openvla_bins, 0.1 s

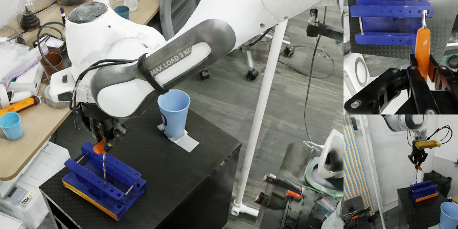R -151 66 969, -3 69 73, 82 43 -38, 19. Camera 985, 0 -69 -73

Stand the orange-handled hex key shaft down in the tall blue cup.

131 114 118 128 128 127 0
